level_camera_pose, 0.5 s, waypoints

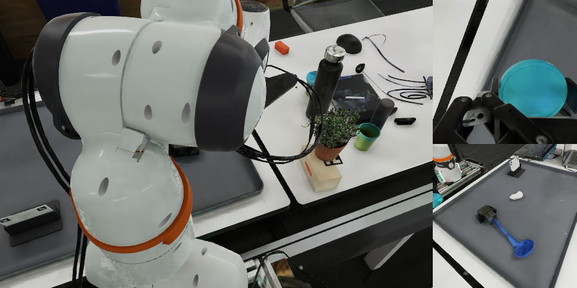R 62 701 644, 0 100 -3, -72 -3 -70, 72. Camera 869, 0 77 64, 100 0 0
R516675411500600497428497430072

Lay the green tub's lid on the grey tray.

R470688393500600500448500415033
